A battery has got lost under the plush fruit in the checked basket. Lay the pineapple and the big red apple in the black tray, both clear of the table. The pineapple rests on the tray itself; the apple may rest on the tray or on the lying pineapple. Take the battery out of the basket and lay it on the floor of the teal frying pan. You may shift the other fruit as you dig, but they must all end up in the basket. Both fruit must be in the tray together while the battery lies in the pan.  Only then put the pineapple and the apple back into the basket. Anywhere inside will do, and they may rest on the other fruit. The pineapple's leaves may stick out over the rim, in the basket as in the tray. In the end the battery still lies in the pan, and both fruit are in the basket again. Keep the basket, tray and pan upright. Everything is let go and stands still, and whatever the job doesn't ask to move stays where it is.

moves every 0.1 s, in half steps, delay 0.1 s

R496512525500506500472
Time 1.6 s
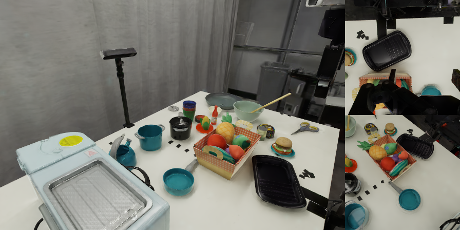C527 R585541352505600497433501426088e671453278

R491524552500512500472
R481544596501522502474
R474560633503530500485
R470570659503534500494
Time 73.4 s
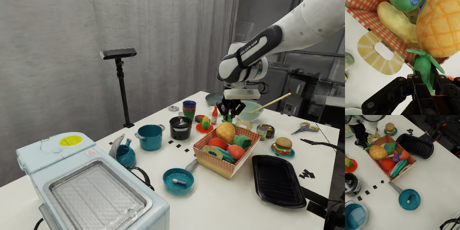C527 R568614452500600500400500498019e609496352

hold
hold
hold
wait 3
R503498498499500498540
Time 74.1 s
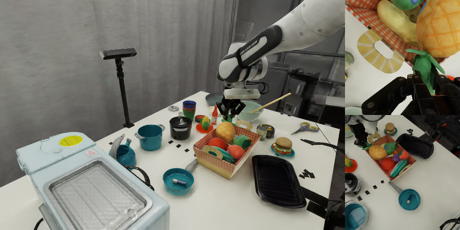C527 R568614452500600500400500498019e609496352

R503498498499500498540
R503498498499500498540
R503498498499500498531
R503498498499500498523
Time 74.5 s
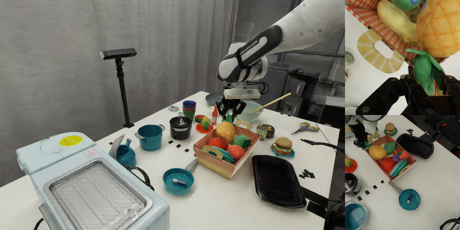C527 R568614452500600500400500498047e609496352

R503498498499500498514
hold
hold
hold
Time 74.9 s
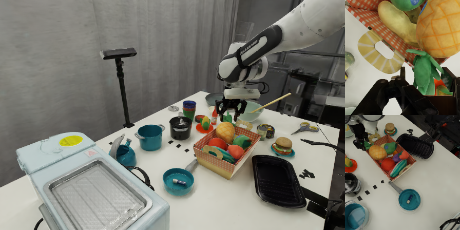C527 R568614452500600500400500498061e609496352

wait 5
R500472500
R500446500
R505404496
R509370488
R518362477500502500528
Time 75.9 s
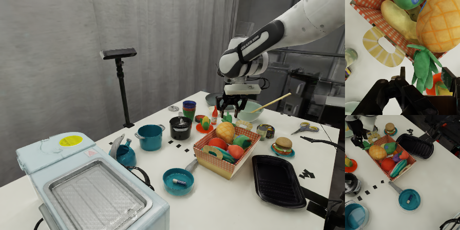C527 R569605453501600500400501497061e611492351

R527368465498504501528
R528400457498504501525
R528430454498504501516
R519464459499502498507
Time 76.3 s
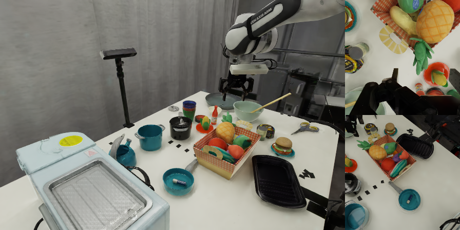C527 R572587452500600500400500497089e614484347

R512488466
R506500471
R505504476
R503502480
